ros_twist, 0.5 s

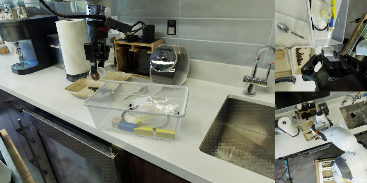R 429 140 183, -27 -10 -96, -87 -41 28, 44. Camera 78 -447 420, 61 65 -45, 71 -70 -6

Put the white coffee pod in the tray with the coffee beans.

twist: {linear: {x: 0.041, y: 0.112, z: -0.035}, angular: {x: -0.01, y: -0.11, z: -0.06}}
gripper: {position: 0.005}
